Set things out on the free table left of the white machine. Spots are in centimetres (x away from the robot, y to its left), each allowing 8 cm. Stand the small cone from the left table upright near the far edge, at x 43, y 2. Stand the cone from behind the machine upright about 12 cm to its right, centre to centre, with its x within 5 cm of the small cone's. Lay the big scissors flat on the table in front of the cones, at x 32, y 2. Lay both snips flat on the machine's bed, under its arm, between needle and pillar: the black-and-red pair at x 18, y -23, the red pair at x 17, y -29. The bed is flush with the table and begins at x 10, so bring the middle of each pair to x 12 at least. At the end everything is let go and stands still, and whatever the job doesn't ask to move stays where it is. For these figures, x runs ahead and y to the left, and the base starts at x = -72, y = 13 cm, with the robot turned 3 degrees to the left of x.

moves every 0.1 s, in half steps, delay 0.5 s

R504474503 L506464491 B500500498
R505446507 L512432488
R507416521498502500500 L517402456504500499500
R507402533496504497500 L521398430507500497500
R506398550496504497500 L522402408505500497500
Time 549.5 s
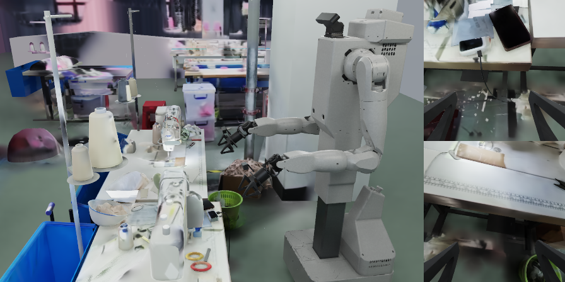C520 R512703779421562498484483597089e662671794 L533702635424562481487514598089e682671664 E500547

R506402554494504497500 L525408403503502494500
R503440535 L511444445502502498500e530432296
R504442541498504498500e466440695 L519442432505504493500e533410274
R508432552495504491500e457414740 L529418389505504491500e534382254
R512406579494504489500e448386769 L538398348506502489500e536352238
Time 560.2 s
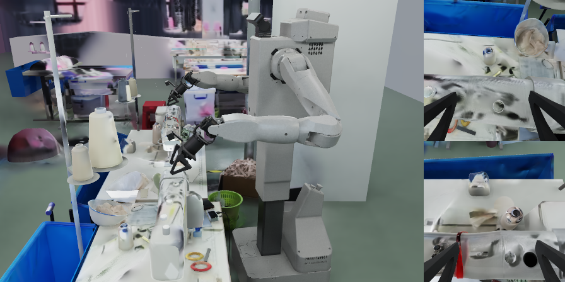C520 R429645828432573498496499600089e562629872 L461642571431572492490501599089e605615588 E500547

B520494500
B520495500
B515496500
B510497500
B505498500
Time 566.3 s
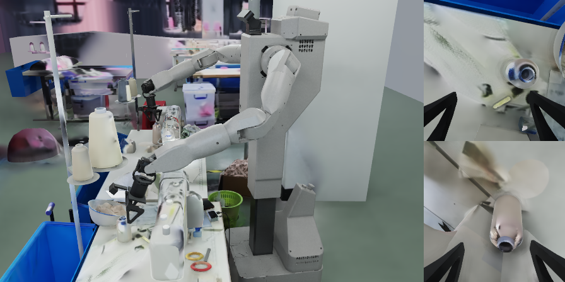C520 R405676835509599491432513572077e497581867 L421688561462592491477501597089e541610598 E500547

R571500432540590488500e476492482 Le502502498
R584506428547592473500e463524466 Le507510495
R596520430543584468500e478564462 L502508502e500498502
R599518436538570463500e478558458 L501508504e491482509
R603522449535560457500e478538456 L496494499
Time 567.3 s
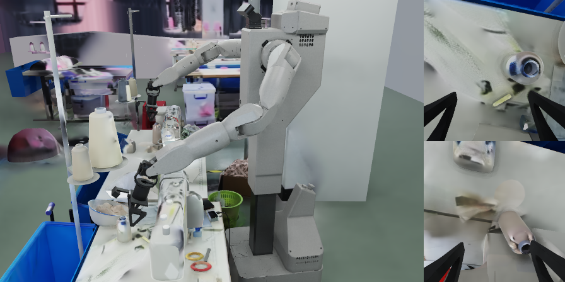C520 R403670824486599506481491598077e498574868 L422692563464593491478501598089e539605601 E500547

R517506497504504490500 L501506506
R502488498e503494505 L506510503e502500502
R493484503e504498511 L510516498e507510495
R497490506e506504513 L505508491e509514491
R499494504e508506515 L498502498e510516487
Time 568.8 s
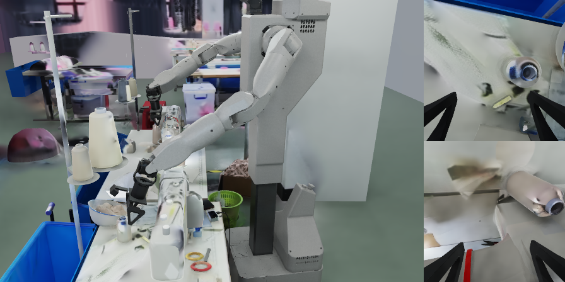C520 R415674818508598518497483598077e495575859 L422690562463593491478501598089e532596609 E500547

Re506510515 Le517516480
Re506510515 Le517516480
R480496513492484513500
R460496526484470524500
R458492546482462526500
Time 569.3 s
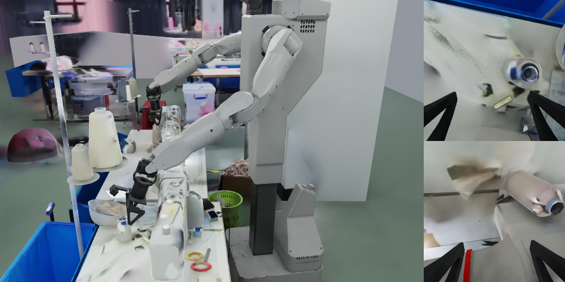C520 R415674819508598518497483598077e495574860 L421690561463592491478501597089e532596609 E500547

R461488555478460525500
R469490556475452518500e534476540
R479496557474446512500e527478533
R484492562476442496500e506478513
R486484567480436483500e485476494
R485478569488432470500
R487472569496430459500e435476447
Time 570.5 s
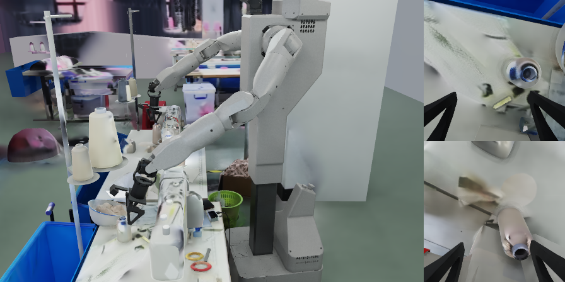C520 R405675833495599490447506585077e497568864 L421689562463592491478501597089e532596609 E500547

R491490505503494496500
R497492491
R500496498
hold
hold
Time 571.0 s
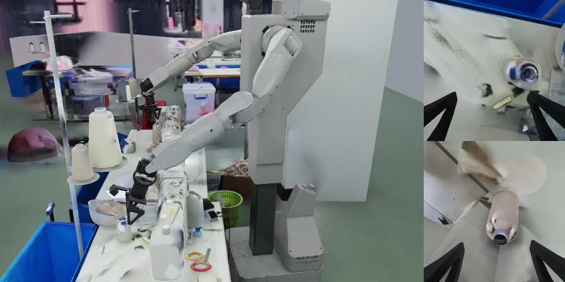C520 R404674841518598496428516568077e489568856 L421689562463592491478501597089e532596609 E500547

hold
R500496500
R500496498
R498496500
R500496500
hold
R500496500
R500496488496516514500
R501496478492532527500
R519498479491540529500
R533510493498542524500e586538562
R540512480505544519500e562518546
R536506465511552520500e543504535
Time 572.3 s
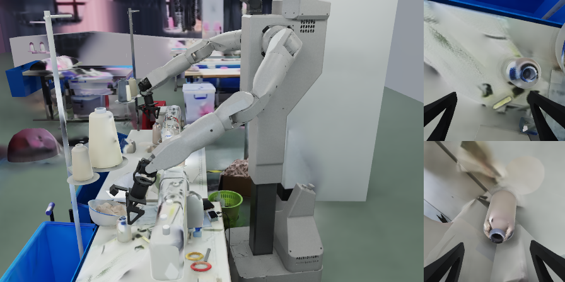C520 R401673838513599495429513569077e491569857 L421689562463592491478501597089e532596609 E500547

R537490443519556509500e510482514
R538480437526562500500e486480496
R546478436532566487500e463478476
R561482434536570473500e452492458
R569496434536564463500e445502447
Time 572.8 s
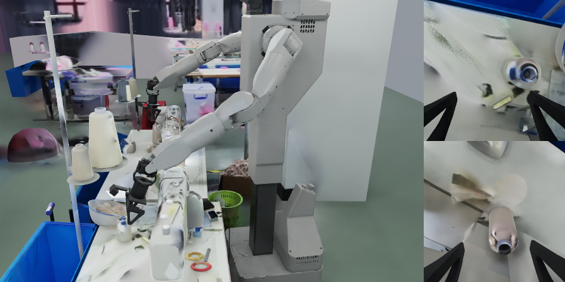C520 R404673834490599493452501587077e501572866 L421689562463592491478501598089e532596609 E500547

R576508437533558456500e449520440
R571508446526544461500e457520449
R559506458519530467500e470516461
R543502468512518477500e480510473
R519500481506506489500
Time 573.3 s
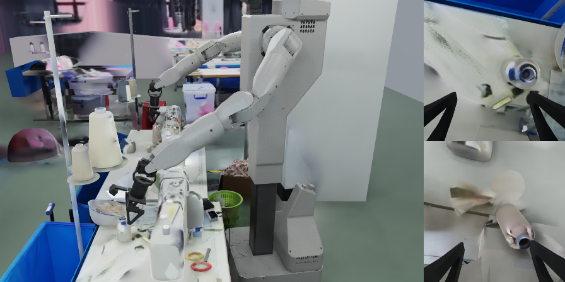C520 R405672827488599506480491598077e500571865 L421689562463592491478501598089e531596609 E500547

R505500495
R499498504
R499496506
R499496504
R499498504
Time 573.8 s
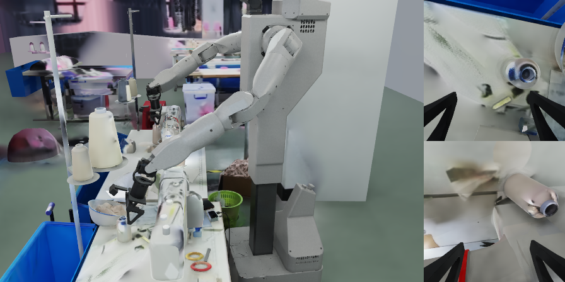C520 R414673818508598517496483598077e495573860 L421689562463592491478501598089e531596609 E500547

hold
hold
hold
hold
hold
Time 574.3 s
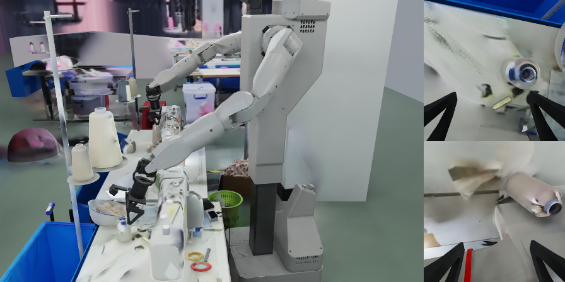C520 R414673818508598518496482598077e494573859 L421689562463592491478501598089e531596609 E500547

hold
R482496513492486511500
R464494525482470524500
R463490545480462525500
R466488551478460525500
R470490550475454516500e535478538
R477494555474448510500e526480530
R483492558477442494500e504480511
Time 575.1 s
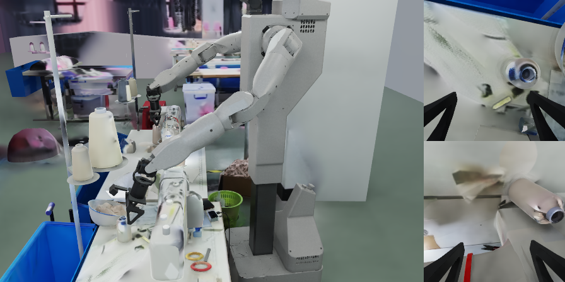C520 R411675819500599513487487598077e496572861 L421689562463592491478501598089e531596609 E500547

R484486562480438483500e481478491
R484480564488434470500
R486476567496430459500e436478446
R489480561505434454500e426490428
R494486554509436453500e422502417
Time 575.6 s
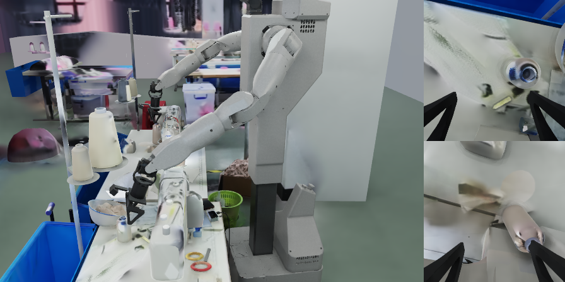C520 R406674827488599495462500592077e500569866 L421689562463592491478501598089e532596609 E500547

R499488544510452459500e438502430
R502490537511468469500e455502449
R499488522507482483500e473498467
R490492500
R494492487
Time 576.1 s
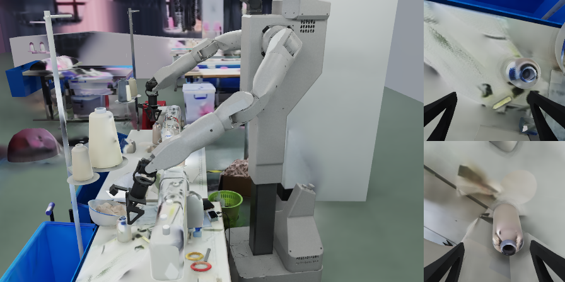C520 R403674835504599489436511576077e495567862 L421689562463592491478501598089e532596609 E500547

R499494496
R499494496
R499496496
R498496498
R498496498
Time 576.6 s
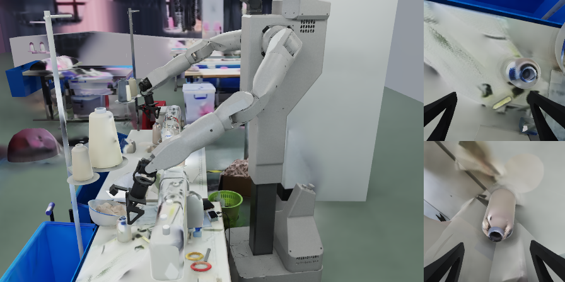C520 R404673840518598495428517567077e489568856 L421689562463592491478501598089e532596609 E500547

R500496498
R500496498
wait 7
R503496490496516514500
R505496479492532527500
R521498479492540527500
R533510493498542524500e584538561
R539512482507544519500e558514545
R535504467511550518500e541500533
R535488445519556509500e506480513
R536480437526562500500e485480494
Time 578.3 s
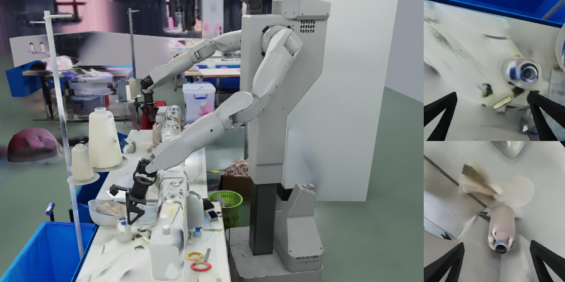C520 R400669833499599488438508578077e494569861 L421689562463592491478501597089e532596609 E500547

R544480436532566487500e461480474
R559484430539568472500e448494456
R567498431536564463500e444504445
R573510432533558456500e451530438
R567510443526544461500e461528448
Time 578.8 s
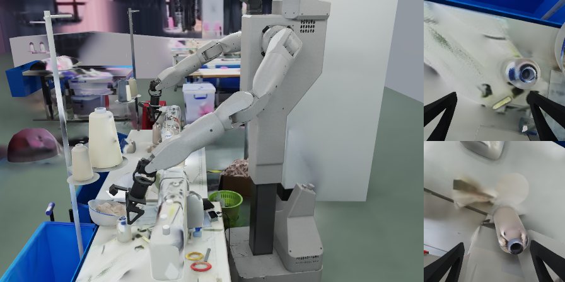C520 R404672830486599497462498593077e502571867 L421689562463592491478501598089e531596609 E500547

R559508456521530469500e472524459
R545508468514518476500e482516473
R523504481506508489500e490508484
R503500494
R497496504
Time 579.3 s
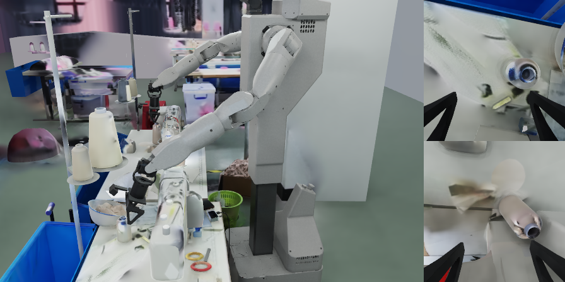C520 R409672824496599513491487599077e498572863 L421689562463592491478501598089e531596609 E500547

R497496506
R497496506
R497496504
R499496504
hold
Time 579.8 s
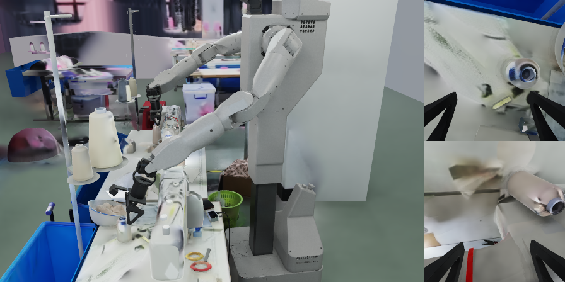C520 R415673818508598518496482598077e494574859 L421689562463592491478501598089e531596609 E500547

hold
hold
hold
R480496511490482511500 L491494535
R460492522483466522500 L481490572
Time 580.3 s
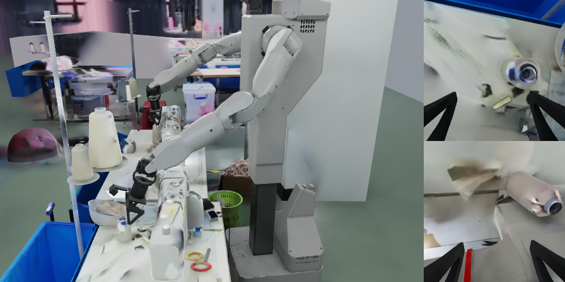C520 R414673819508598518497482598077e495574859 L421689562463592491478501598089e532596609 E500547

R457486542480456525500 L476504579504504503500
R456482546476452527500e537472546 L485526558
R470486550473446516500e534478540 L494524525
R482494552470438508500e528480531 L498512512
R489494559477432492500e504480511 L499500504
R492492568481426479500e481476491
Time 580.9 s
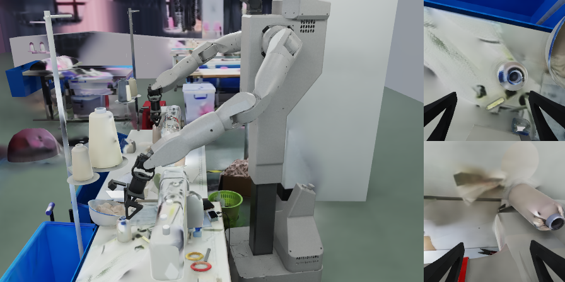C520 R410674820496599510483490598077e496571862 L417687570461592491478501598089e533597609 E500547

R493484570489422466500
R492478576499418457500e436476446
R497482570505420452500e428488430 Le497486493
R504492567512422447500e426504418 Le497484491
R507492560513438455500e438504430 L496490497
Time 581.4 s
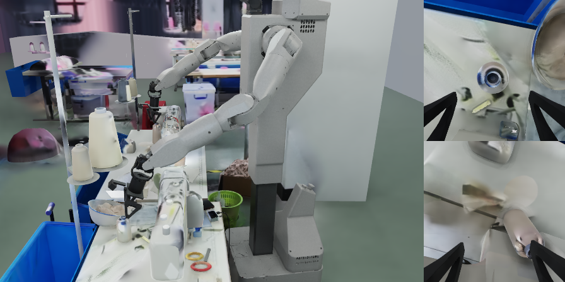C520 R405674826489599492455502589077e498568865 L416690574462592491479501598089e532599611 E500547

R512492550514456464500e454504446 L492486497
R509490536512474476500e471500465 L496494501
R496490512505492493500
R493492495
R499496496
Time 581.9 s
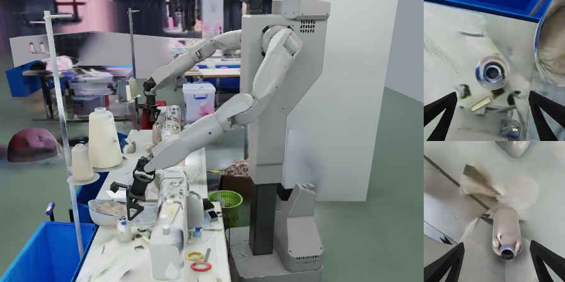C520 R403674834508599490428513568077e492567860 L418692574463592491479500598089e532598610 E500547

R501496496 L500496500
R500496498 L500496500
R499496496
R500496498
hold
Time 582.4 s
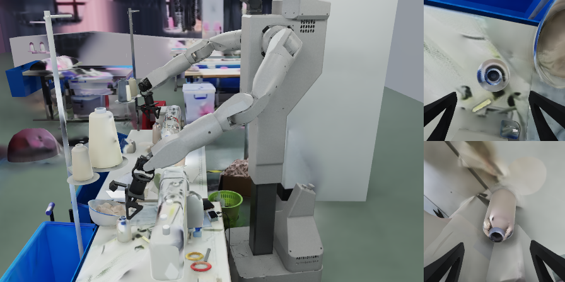C520 R404673839519598497422517561077e488568855 L417692574462592491479501598089e532598610 E500547

L498496500
hold
hold
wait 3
R505524505519496485500
R510552512537492471500
